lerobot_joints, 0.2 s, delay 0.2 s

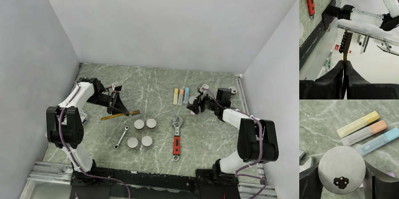R joints -4 93 43 10 -49 -31, 378 -217 85, 56 72 -41, 78 -62 -2, 56. L joints -3 106 81 -86 74 11, 252 130 218, -15 -96 -24, 14 -26 95, 6. Camera -109 26 901, 53 0 -85, -1 -100 0
{"right_j1.pos": -4.2, "right_j2.pos": 92.5, "right_j3.pos": 42.7, "right_j4.pos": 9.8, "right_j5.pos": -49.4, "right_j6.pos": -31.4, "right_grip.pos": 63, "left_j1.pos": -3.4, "left_j2.pos": 105.9, "left_j3.pos": 81.0, "left_j4.pos": -86.2, "left_j5.pos": 74.4, "left_j6.pos": 10.6, "left_grip.pos": 7}

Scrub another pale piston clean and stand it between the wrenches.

{"right_j1.pos": 7.6, "right_j2.pos": 84.4, "right_j3.pos": 40.8, "right_j4.pos": -11.7, "right_j5.pos": -62.6, "right_j6.pos": -51.1, "right_grip.pos": 16, "left_j1.pos": -17.3, "left_j2.pos": 95.0, "left_j3.pos": 62.9, "left_j4.pos": -38.2, "left_j5.pos": 71.9, "left_j6.pos": -36.8, "left_grip.pos": 0}
